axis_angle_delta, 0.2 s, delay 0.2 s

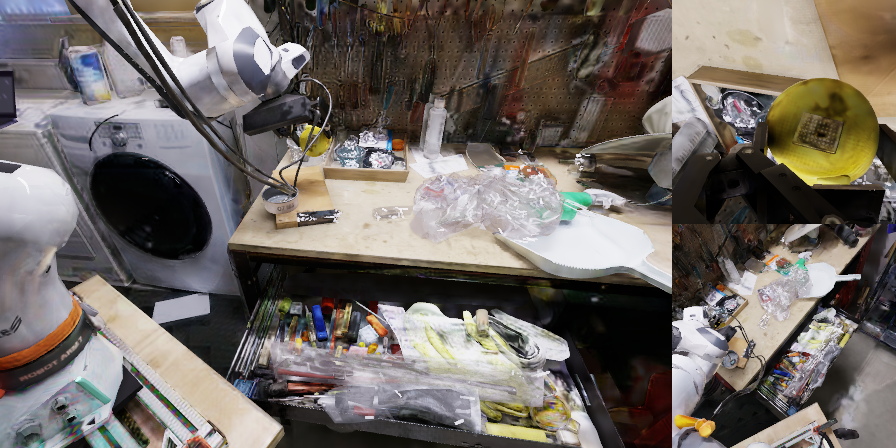R 595 -23 150, 54 -11 -83, -32 89 -33, 77. Camera 22 -509 453, 64 48 -59, 59 -81 -2

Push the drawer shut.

position: -0.4 6.1 -5.5; rotation: 0.00 0.19 0.98 6.9; gripper: 3.7
